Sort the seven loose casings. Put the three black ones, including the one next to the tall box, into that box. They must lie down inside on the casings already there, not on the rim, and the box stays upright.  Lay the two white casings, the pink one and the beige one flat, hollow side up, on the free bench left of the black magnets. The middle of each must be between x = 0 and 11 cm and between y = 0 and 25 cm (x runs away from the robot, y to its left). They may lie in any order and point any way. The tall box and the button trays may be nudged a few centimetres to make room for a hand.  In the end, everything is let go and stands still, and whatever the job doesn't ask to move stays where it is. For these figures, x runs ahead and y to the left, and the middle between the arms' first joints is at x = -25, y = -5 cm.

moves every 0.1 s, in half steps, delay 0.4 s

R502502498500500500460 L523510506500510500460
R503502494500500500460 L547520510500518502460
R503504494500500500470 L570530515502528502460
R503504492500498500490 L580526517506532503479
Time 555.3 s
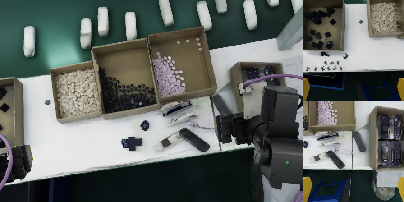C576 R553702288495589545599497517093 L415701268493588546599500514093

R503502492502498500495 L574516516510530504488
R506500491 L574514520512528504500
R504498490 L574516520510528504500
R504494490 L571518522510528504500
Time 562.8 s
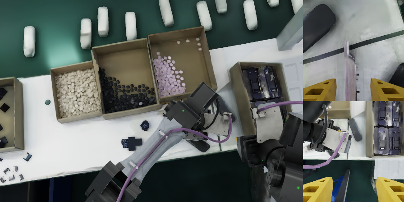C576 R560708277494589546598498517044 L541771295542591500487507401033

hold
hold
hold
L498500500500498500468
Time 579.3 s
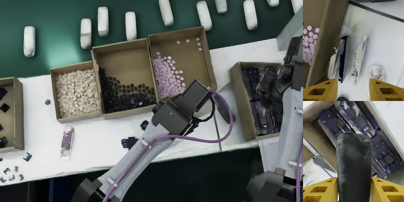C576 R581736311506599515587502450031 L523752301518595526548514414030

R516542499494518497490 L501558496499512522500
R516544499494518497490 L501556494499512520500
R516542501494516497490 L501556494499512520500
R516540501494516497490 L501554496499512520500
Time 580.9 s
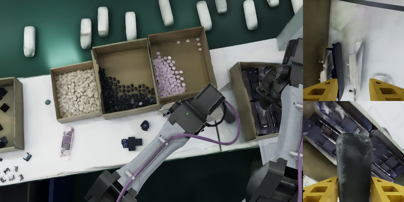C576 R583744311509599511576500435031 L526763301507597525534521408030

hold
hold
hold
hold
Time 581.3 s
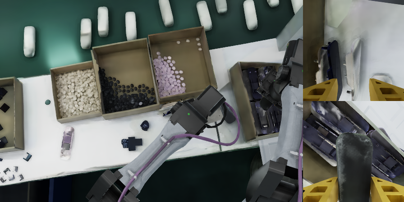C576 R584744311510599510576499435031 L526764301505597524533521408030

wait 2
R498512500 L497518508
R498524498 L495534515
R498536498 L495542515
R498536502 L494544513
R501526508 L496536510
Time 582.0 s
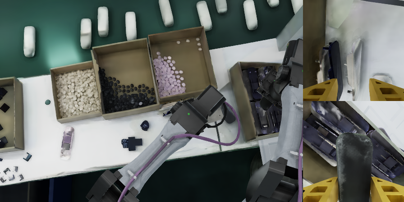C576 R584744311510599510576499435031 L526763301505597525534522408030

R500520510 L498530510
R500518510 L498526510
R501520506 L498524510
R499518506 L497524508
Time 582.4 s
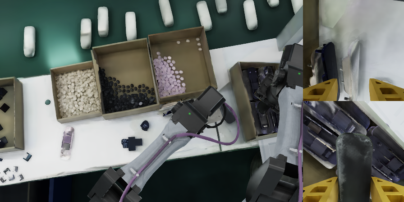C576 R584750310509599508576498435031 L526767301504597523533521408030

R501518506 L497524508
R499518506 L499522508
R499516506 L497522508
R499512504 L497520506
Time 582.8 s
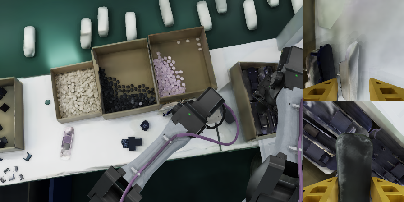C576 R584754310510599509576499435031 L526769301504597524533521408030

R499506504 L495520505
R499504504 L497516508
R499502504 L495516507
L495516507
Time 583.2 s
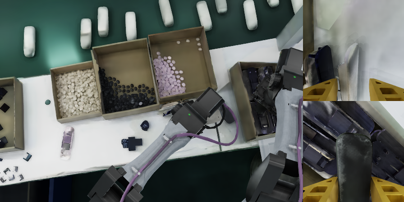C576 R584756310510599510576499435031 L526770301504597524533521408030

L497514506
L497506506
L499500506
L497500504
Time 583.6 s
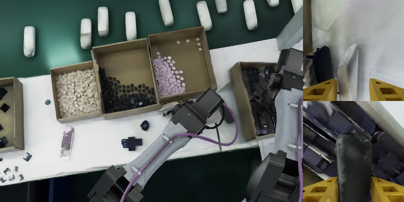C576 R584757311510599510576499435031 L526772301504597524533521408030

hold
hold
hold
hold
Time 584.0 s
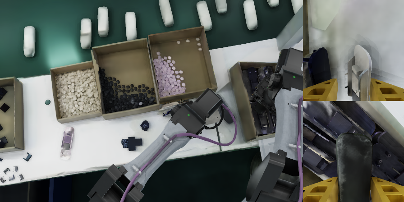C576 R584757311510599510576499435031 L526773301505597524533521408030

L500498498500500500470
L500498500500500500470
L500498500500500500489
L500498500500500500492
L500498500500500500492
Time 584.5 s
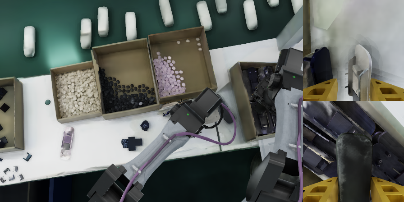C576 R584757311510599510576499435031 L525773302505597524533522408021

L500498500500500500492
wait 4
R500500500500500500514 L500472500
R500500500500500500511 L500444500
R498474500502502500508 L492400499506498501492
R498448500 L482370497510498504492
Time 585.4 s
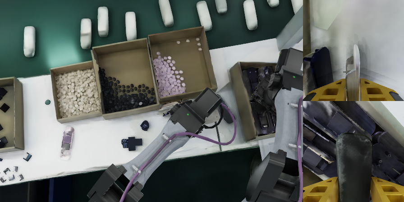C576 R584757311510599510576499435031 L525773302505597524533522408010

R480416499505510507500 L442370483509498508492
R459394491506516513500 L409362475513496508492
R457420479500516512500 L418384479513496506492
R436438470500514514500 L415410486515496505492
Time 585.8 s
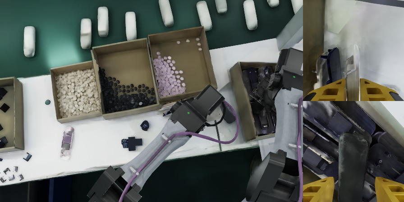C576 R584756311510599511576499435041 L527767303506596526534522409009

R422450467502514514500 L419446489514498504492
R412452468504516515500 L408470481511500506492
R430460471502514512500 L438464498514500500492
R428476466500514512500 L444450507521500495492
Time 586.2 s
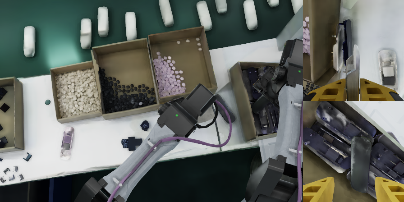C576 R582747314509599514572503431041 L517752300503596528534526410009

R423488463500516514500 L442446507525500494492
R409492463500516514500 L424452496523500498492
R427484472504514511500 L443454503521500497492
R430484479506516511500 L444454509521500497492
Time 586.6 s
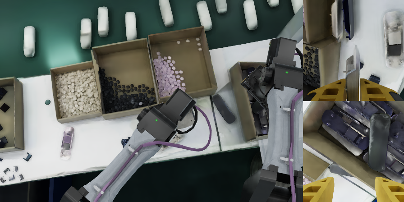C576 R572742314506598517569508428041 L503752296498596526534526409009

R430490479506518511500 L439460504521502497492
R416494480508518511500 L420464495520500499492
R432490485509514509500 L439460500518500499492
R433488489511514510500 L443458503521502497492
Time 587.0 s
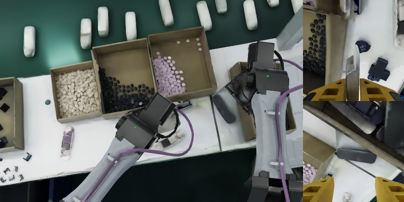C576 R560743310502599514565510425041 L492750294498595530534529411009

R433488489513518510500 L441464503521502497492
R421492487513518510500 L420470491520502501492
R435490488511514510500 L441468499518500499492
R437490490511516510500 L449480502520502499492
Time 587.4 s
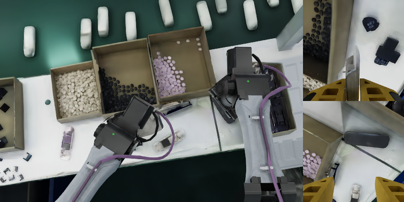C576 R549745308499599514561512422041 L481749292497594533535532412009

R435494490513518510500 L449498502522502500492
R425498488512518512500 L434514496520502501492
R415506486512518512500 L445528503522500500492
R424512492512520512500 L469536515527502498492
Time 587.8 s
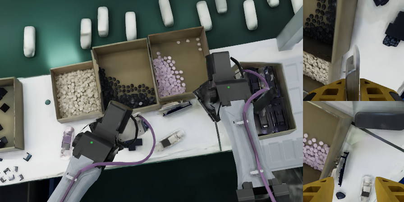C576 R538746307497599517557515419041 L470748290496593536535535413009

R434516494512522512500 L487542520527504498492
R454508497513518510500 L496522524525502498492
R472514500513518510500 L501512531525500498492
R484518501511516508500 L505510533525500498492
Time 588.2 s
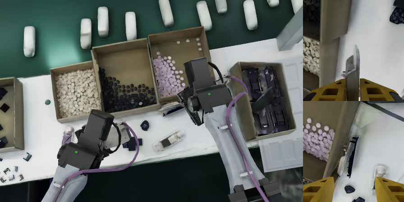C576 R528749306494598519553519417041 L460754286493592537535537414009

R488520500509514508500 L502520527520500499492
R486514502511510506500 L499524520514498500492
R486510502509508506500 L501520518512498500492
R488508500509508506500 L501512518512498500492
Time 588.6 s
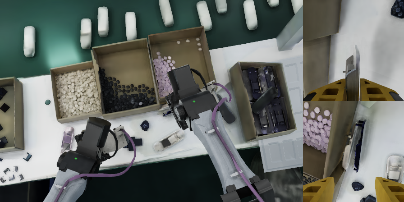C576 R519754304491597521546523414041 L458764286494590543534542416009

R492506501508506503500 L499508516512498502492
R492510497506506503500 L498510514512498502492
R492510497506506503500 L498512512510498502492
R493512495506506503500 L498512512510498502492
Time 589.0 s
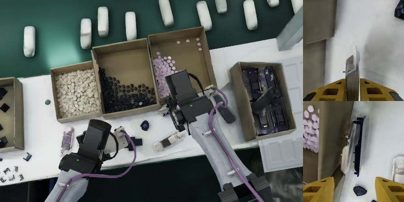C576 R517758304490597524541526413041 L458769287495589545534544417009

R495508495504504501500 L500506512510498502492
R497502495 L500498512510498502492
L500494512510498502492
R501500496 L498494510508498501492
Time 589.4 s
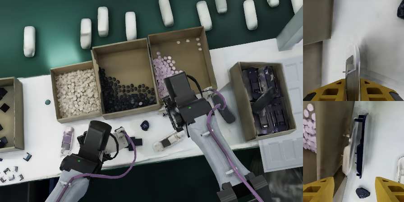C576 R516760305489596526539528412041 L458771287495588546534545418009

R501500496 L499496508508498501492
R501500494 L499496508506498501492
R501500494 L499496506506498501492
R503498496 L499494506
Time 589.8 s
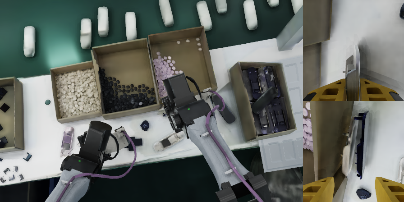C576 R515761305488596527538529412041 L458772288495588547534546418009

R502494500 L499496504
R502492500
R500492500
R500492500
